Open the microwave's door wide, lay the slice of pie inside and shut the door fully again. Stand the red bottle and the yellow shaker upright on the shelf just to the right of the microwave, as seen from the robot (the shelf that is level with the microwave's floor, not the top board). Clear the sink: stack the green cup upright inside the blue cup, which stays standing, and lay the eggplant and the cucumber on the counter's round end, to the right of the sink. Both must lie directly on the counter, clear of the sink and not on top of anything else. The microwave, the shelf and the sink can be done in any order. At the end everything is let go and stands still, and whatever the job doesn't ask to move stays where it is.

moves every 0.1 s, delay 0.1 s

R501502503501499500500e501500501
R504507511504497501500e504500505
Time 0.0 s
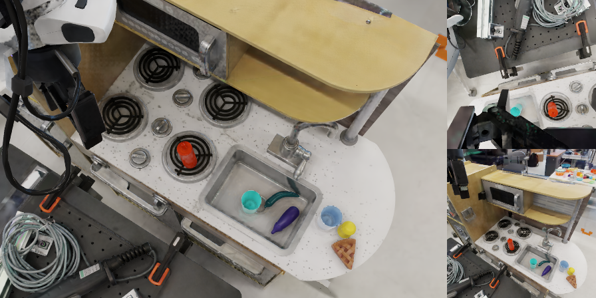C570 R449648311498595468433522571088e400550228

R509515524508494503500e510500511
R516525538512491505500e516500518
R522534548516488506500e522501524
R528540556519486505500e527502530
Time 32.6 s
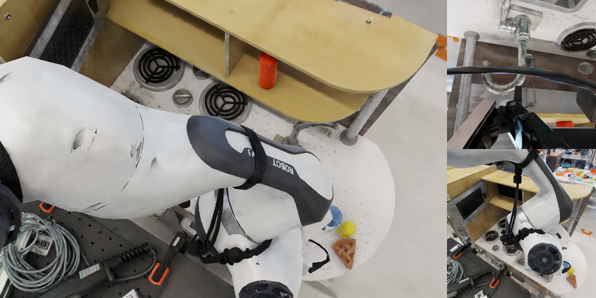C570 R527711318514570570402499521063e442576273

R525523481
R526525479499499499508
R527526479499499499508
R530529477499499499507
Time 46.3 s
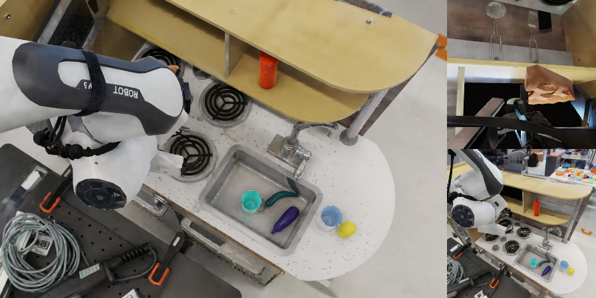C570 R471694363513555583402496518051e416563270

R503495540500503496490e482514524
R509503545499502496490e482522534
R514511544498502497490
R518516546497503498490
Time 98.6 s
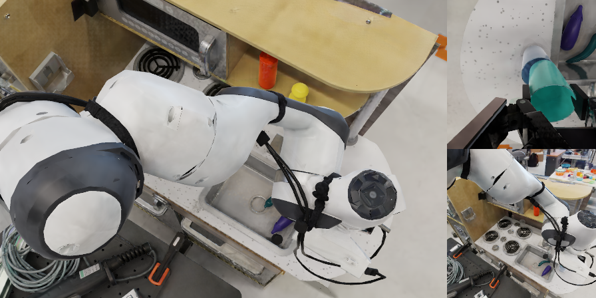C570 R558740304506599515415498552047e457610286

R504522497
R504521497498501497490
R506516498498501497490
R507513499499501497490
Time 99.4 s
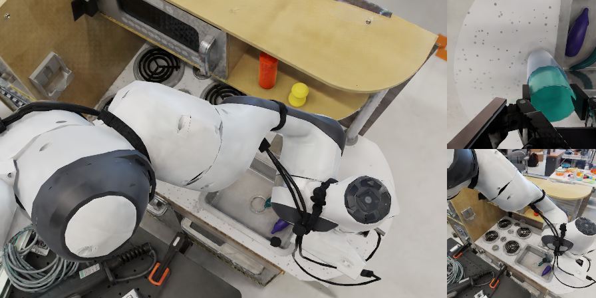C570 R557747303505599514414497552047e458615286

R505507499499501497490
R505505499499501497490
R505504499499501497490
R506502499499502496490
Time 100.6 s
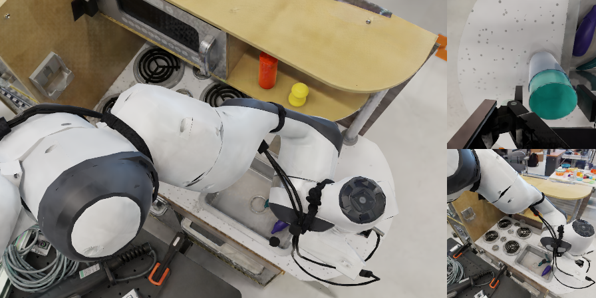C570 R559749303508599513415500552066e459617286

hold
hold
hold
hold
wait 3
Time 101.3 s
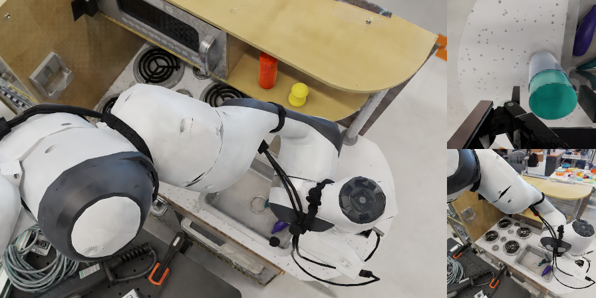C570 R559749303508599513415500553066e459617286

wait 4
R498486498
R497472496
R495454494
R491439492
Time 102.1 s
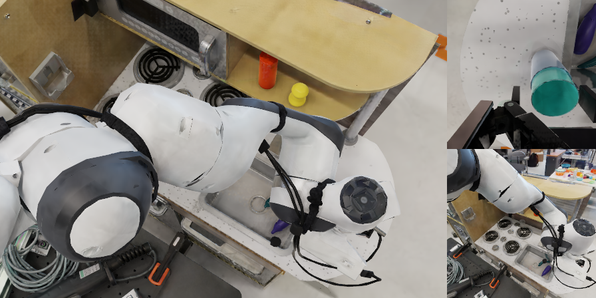C570 R560747303509599513415501553066e458615286

R476444494498503498500
R462454496497507495500
R452483499495510492500
R449507501493512490500
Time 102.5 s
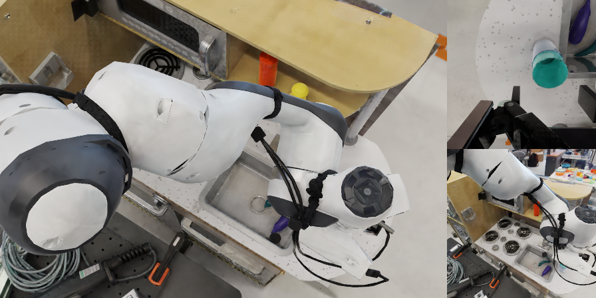C570 R559734302513598512417504556066e453606288

R452522500493512489500
R460531499493511489493
R469534497494510489493
R476536497494510490494
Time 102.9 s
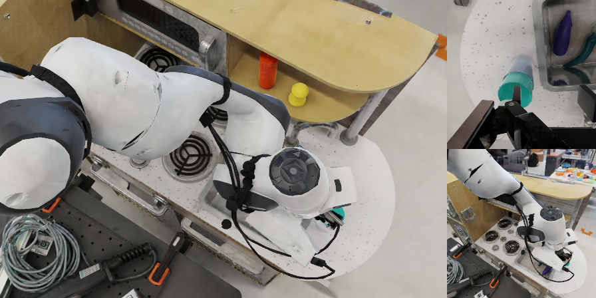C570 R544740305523597505425515565062e443605294

R486526496496507492500
R489528497496506492494
R491531499497506492494
R491534501497506492495
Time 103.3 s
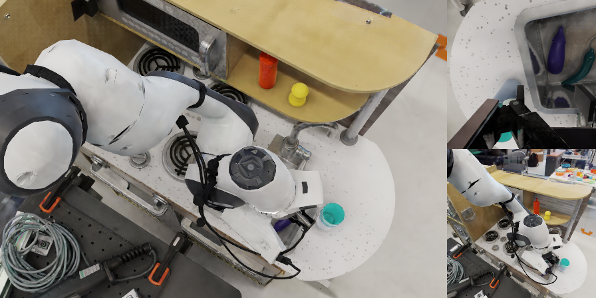C570 R537751304530596499431522569055e439612299

R494529502497504493500
R496527503497503494494
R498524503498503494494
R500520503499503494495
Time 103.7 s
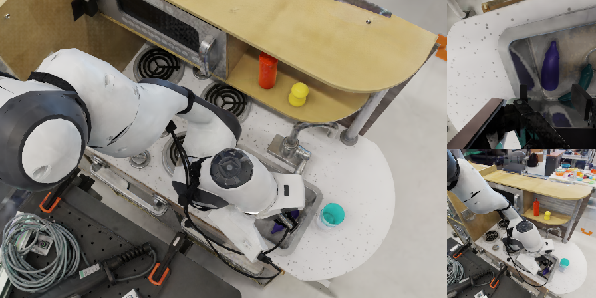C570 R532761304533594495436526572046e437620301

R501518503499503494500
R501514502499502495500
R502511502499501495500
R502509502499501496500
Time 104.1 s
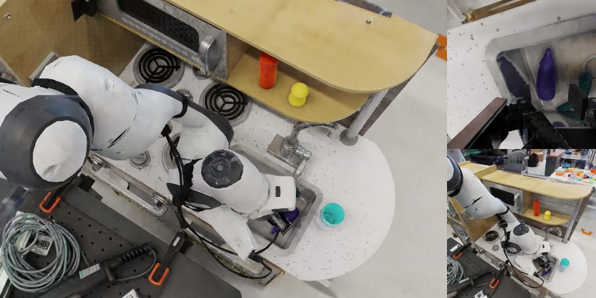C570 R531766305535594494438528573046e436625302

R502508502499501496500
R501508502499501496500
R501508501498501496500
R501506501499501496500
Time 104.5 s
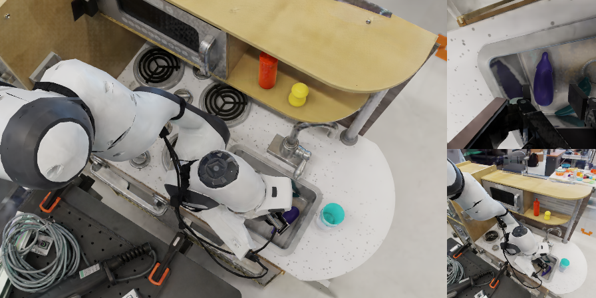C570 R530769305536593493439529574046e436628303

R503503501499500496500
R504500500499500496500
R505499500499500497500
R504498500
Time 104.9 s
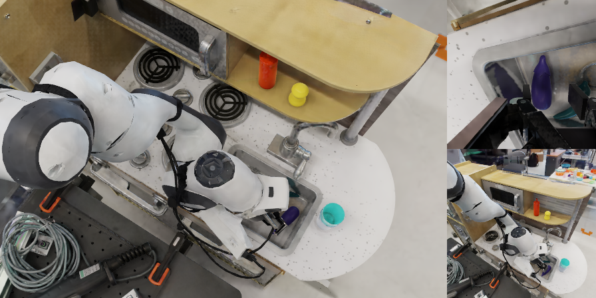C570 R530770305537593493440530574046e435630303

R504498500
R504498500
R503499499
R502499499
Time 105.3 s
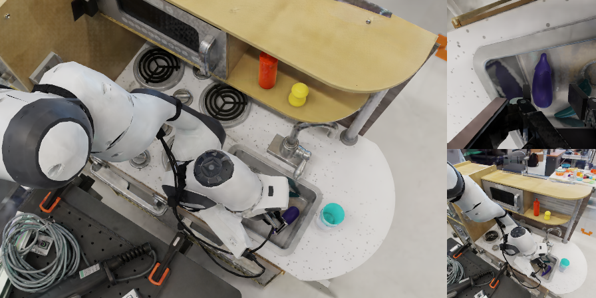C570 R530770305538592492440531574046e434630303

hold
hold
hold
hold
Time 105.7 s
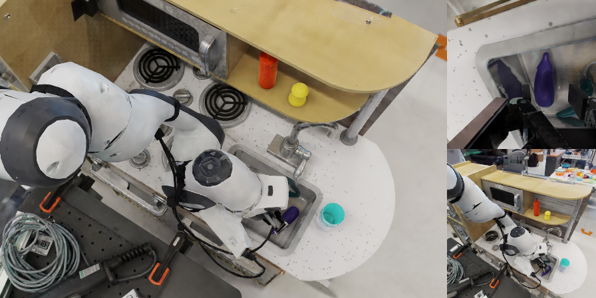C570 R531770305539592492440532574046e434632303

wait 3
R505513499
R510526498500502500500
R512532497
R513535496
R511530497500501502500
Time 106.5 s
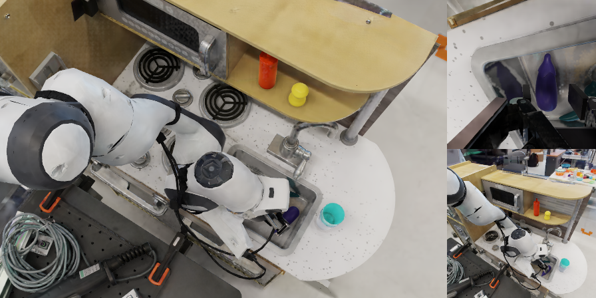C570 R532774305540591491442533575046e434636303

R510524499
R509517501
R507513502
R504510502e513502494
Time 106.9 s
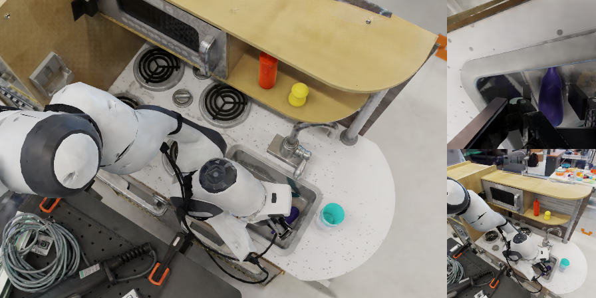C570 R535780304541591490444533576046e435643302

R502507501e512499495
R501506500
R499505500
R498505500501500503485
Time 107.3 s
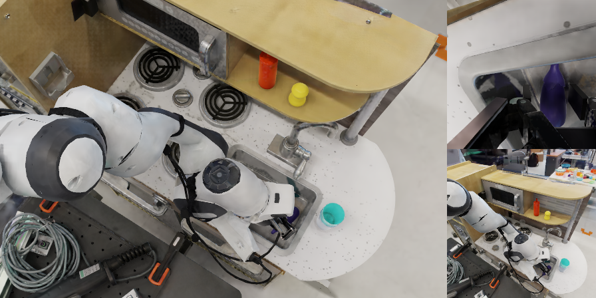C570 R536781304541591490443533575046e436644301

R497506501500500503485
R498505500500500502460
R499503500500500502465e507497497
R499502500501500501469e506497498
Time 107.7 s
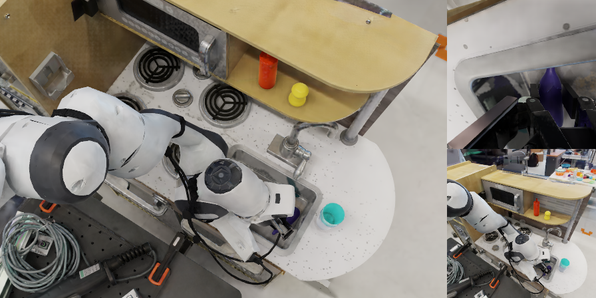C570 R536782304540591490443533575029e437644301

R499501500501500501474
R497501500500500501477
R497501500500500501477
R497501500500499501477
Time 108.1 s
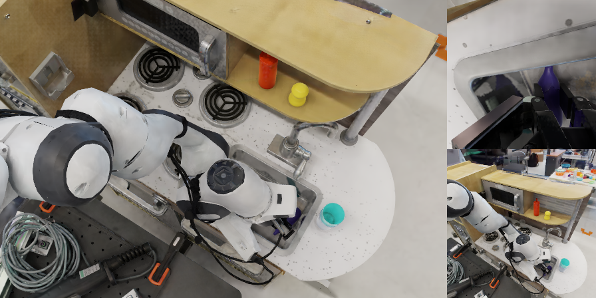C570 R536782304539592491443532576023e438644300

R497501500
R497501500
R497500500
R497500500
R497490500
R497480500
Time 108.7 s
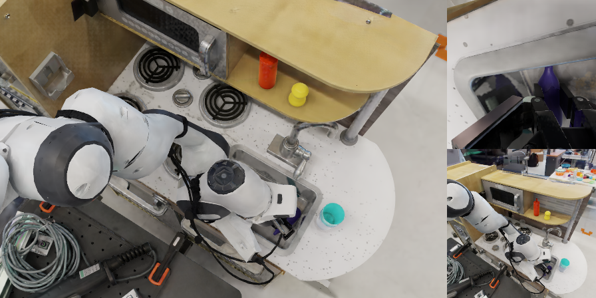C570 R536782304539592491442532575023e438643300

R497462499
R500444499
R501430498
R500422497
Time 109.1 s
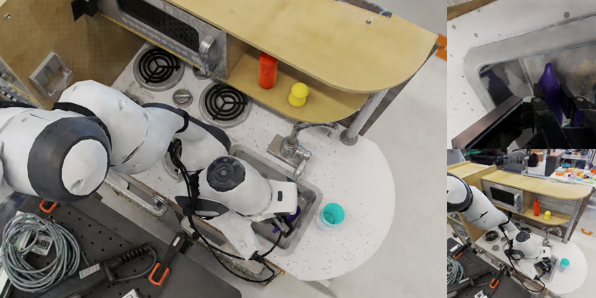C570 R536774305538592492441531575023e438636301

R497439495
R495459494
R495477492
R498486491497501499490
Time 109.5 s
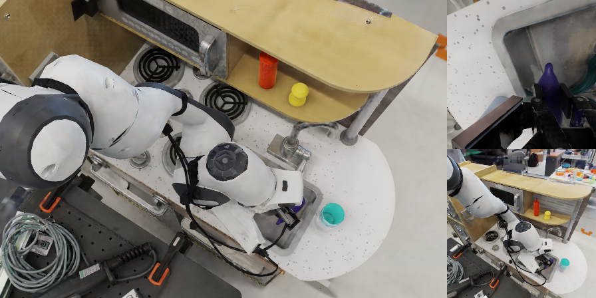C570 R535761306537593493441529576023e436624302

R501489491497501498490
R504489493498501498490e494496502
R505490497
R504492499
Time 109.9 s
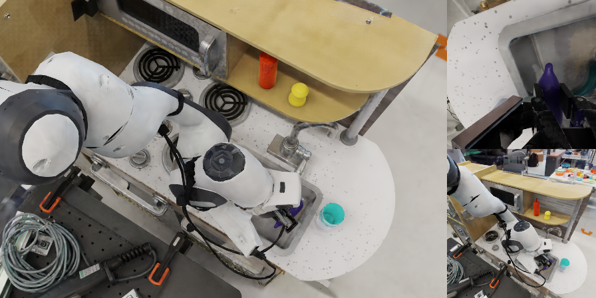C570 R535760304538592491441532575023e435623303

R502495501
R500497501
hold
hold
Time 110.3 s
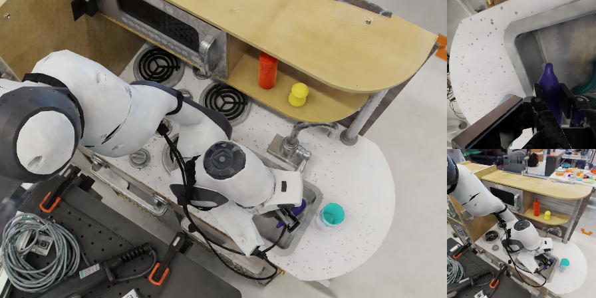C570 R536758304539592491443532575023e434623303

hold
hold
hold
R500498486500505500490
R500494471500509500490
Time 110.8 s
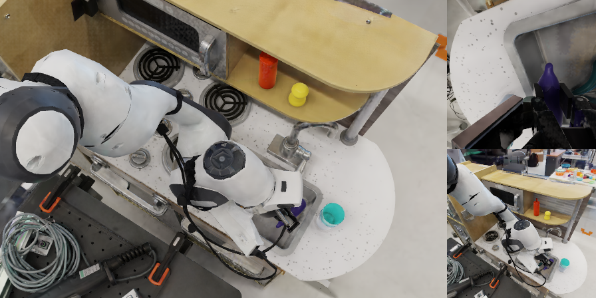C570 R535758304539592491443532576023e434622303

R500491459500513500490
R502488453500515500490
R503487452501517500490
R503487455501517500490
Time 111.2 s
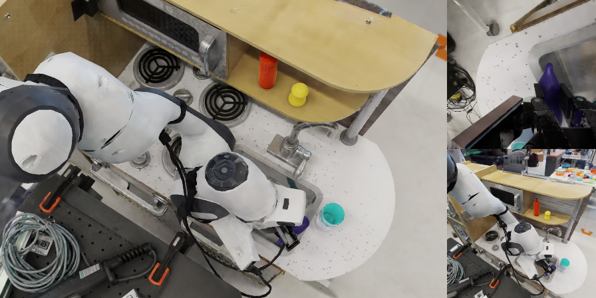C570 R536756292537591485453533582023e434621302

R514489461501519500490
R524491466501520500490
R525493477501516499490
R534501487500514498490
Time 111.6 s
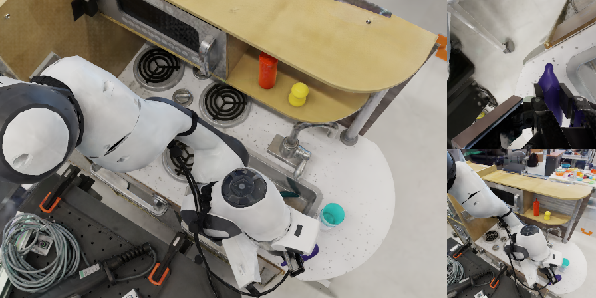C570 R540752278531593479472530591023e436620302

R538509496499512498490
R537513502498509497490
R535521505498506497490
R530527506498504497490
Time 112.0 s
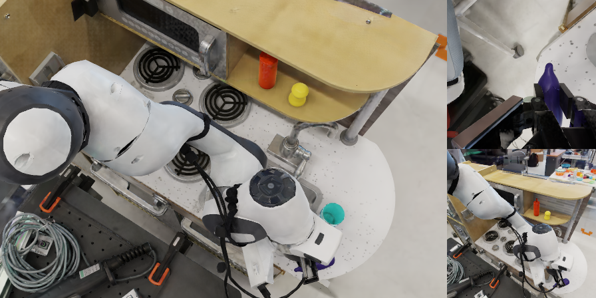C570 R547752277528593475483530594023e437624301

R525527506498502497490
R521526505
R519524505
R516521505
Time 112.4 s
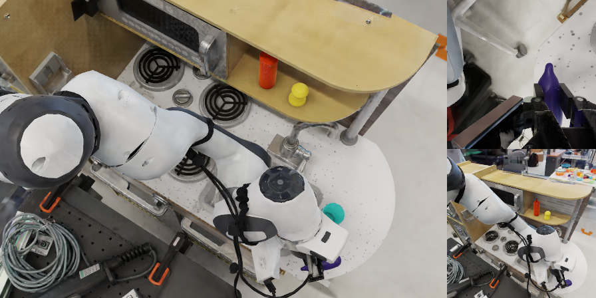C570 R550757277528592473487531594023e439631301

R515519506e513518493
R514518506e513515493
R512517506
R512516506
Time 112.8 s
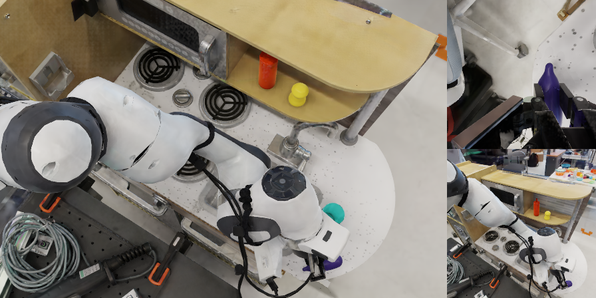C570 R551759277528592472487533594023e440633301

R511516506
R510516507
R510516506
R509515506e510511494
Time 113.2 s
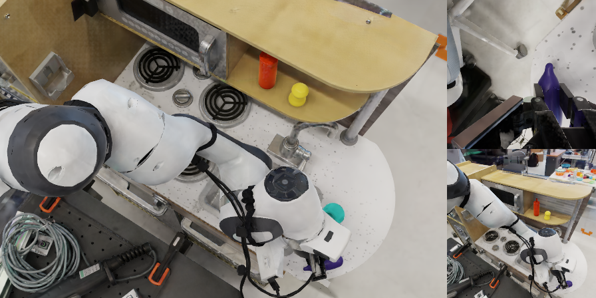C570 R551761278528592472487532594023e441634300

R509514505e510509494
R510512505
R511510505501498498490
R511508506501498497517
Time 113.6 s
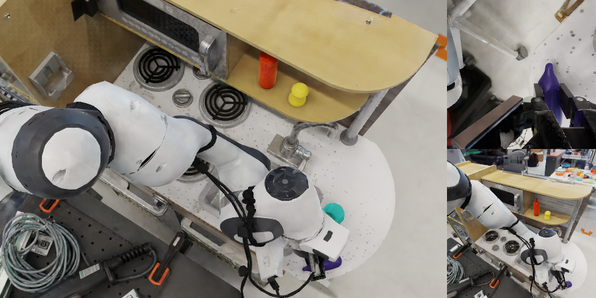C570 R551762278527592472487533594023e442634300

R510508506502498497517
R508508505501498498517
R505507502500499499510
R504505500
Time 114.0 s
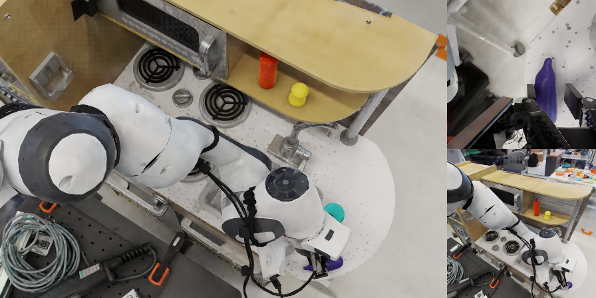C570 R553764279529592473486531594040e443635299

R502502500
hold
hold
hold
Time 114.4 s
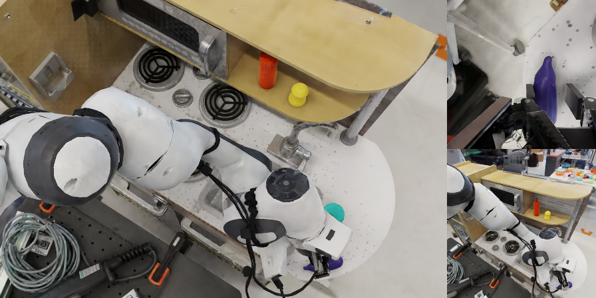C570 R554765279529592473486532594040e444637298

R499498499
R499498499
R499498499
R499498499
R499499499
R499499499
R499499499
R498499499
R498499499
R498500499
R498500499
R498500499
R498500499
R498500499
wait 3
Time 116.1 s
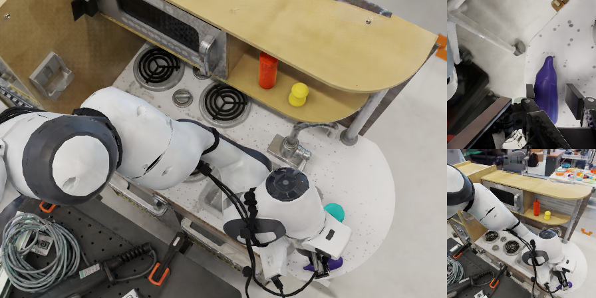C570 R554764279529592473486532594040e443636299

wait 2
R496487505
R492474508
R486459513
R479447518
R472454527503497503500
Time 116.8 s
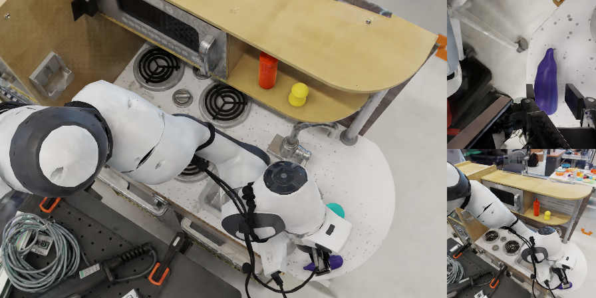C570 R554758280531591471486534593040e440634300

R466465534504493506500
R469480528504493507500
R472498527504489508500
R475512529505486509500
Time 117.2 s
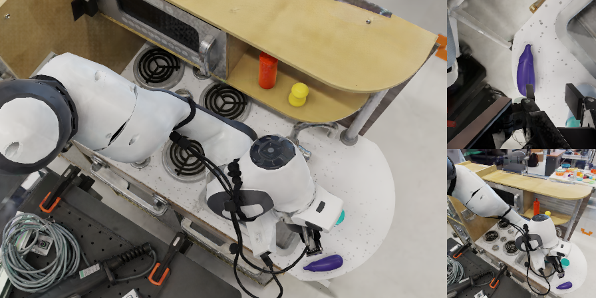C570 R547749289530592474482532593040e433625303

R479519529505485509500
R481522534506485509500
R486522539507484508500
R490520540507484507500
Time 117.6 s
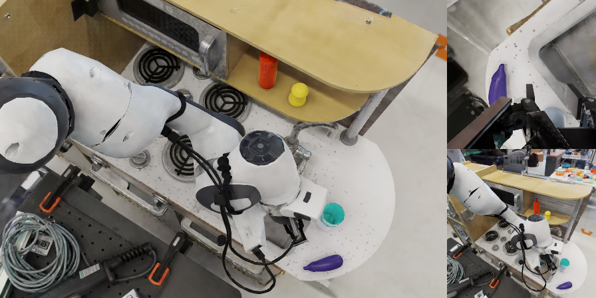C570 R538755296524594478468529590040e432623303

R491521542508484507500
R492520541508484506500
R494519539508485506500
R499513530507488503500
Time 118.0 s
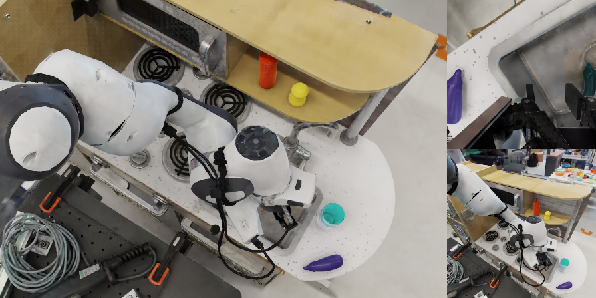C570 R531764307518597485452522585040e434624303

R502511526506490502500
R503509523505490502500
R503510522505491502500
R503510520504492501500
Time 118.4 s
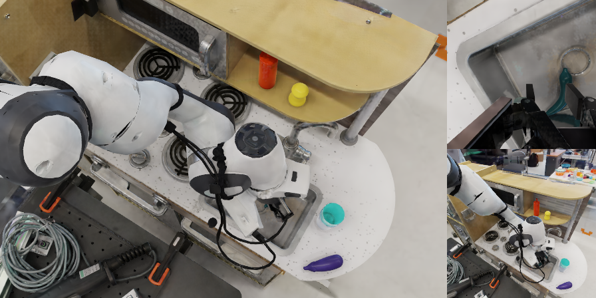C570 R528767313515598489445517582040e436625302

R504509517504493501500
R505509515504493501500
R505509514504493501500
R506508513503494501500
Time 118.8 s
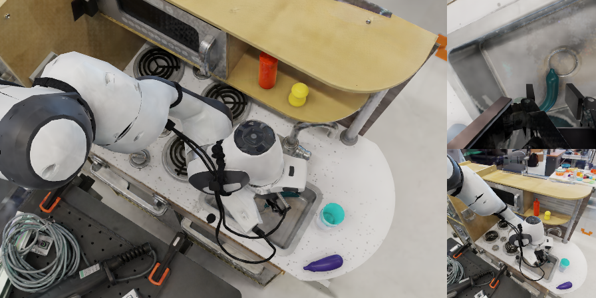C570 R527769316513599491441515579040e437626302

R506508513503494501500
R506507512503495500500
R506505510503496500500
R507504508503497500500
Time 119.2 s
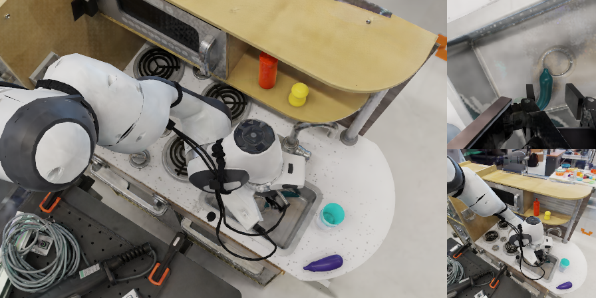C570 R526771318513599492439514578040e438627302

R508502506503497500500
R508502506503497500500
R508502506503497500500
R507501505503498500500
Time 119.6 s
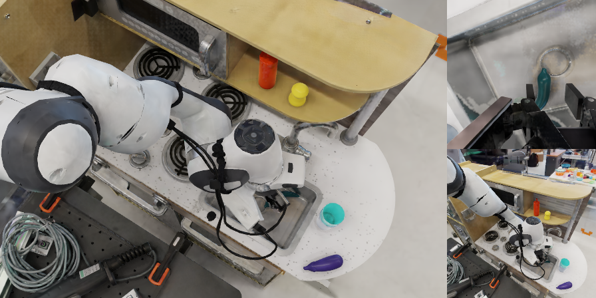C570 R526771318512599493438513577040e439627301

R506501503
R504500502
R501500502
hold
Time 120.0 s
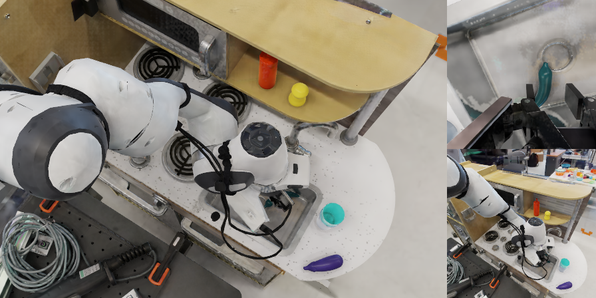C570 R528771319512599495437512577040e441627300

R498499501
hold
R499499498
R499499498
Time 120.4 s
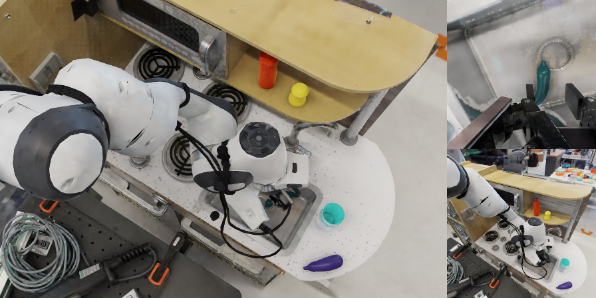C570 R528772320513599495437512576040e441628300

R499499498
R499499498
R499499498
R499499498
R500511497
R502524496
R503529497
R504532499500500499500
R506529502
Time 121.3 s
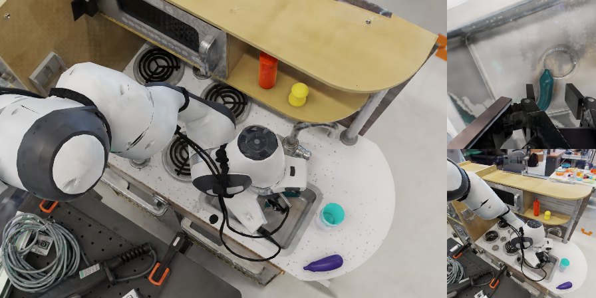C570 R527777317513599493436514575040e441631300

R507524505
R507518506503501500500
R507514507503502500500
R506510507503502500500
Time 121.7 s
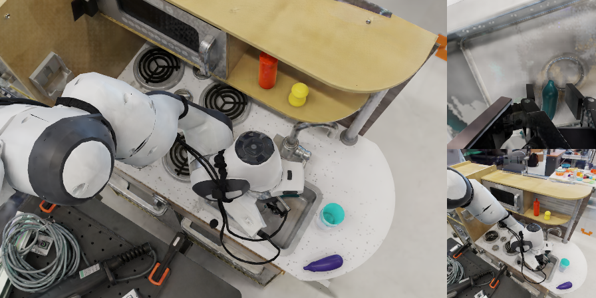C570 R528781317514599493435515574040e441636300

R506508506503502500500
R505507506503502500500
R504506505503503501500
R503506505503503501487
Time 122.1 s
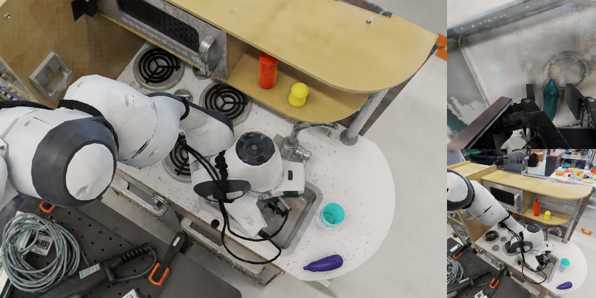C570 R528782317514599493435515574040e442637299

R503507505503503501487
R503506504502502501463
R502505503501501500472
R501503502500501500474
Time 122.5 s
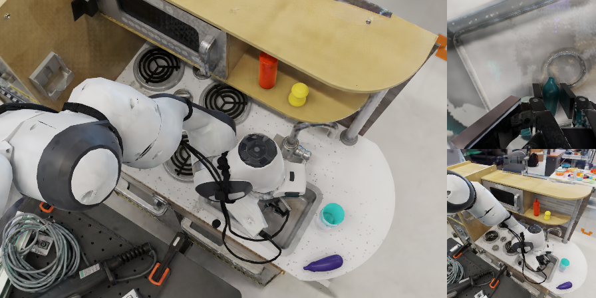C570 R529783318513599495436513576022e443638299

R499502501500500500482
R498502500500500500482
R498501499500500500482
R498501499
R498501499
R498501499
R498501499
R498491499
R498481499
R496463495
R493444491
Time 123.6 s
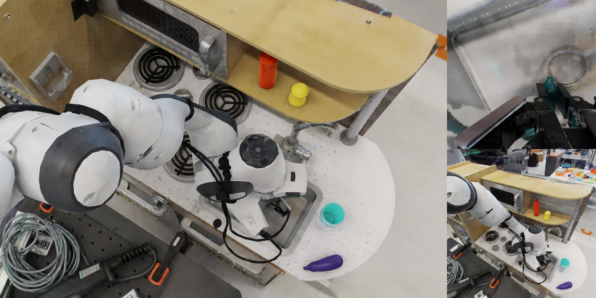C570 R530783319514599495437512576018e443637299

R489428487
R486418484
R485433485
R484453486499498503490
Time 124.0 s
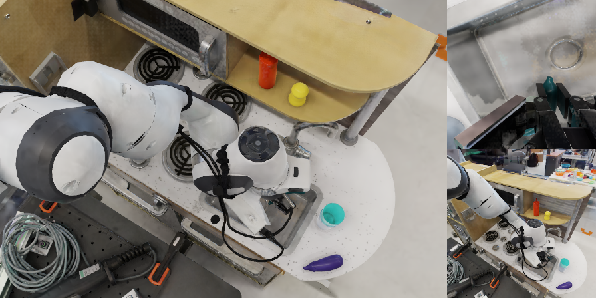C570 R530767317516599496438513577018e441626300

R485471488499498503490
R488482489498498503490
R490486491498498502490
R493486493499498502490
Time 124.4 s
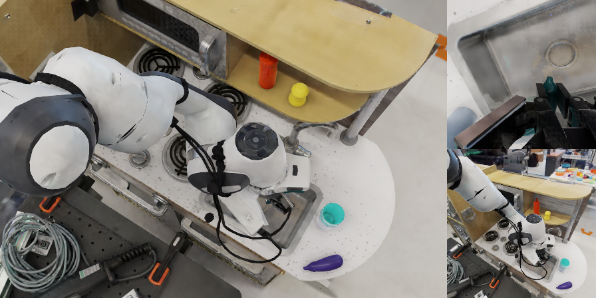C570 R528763315515599495437513577018e439618300

R494486496
R496488498
R498492499
R499497500
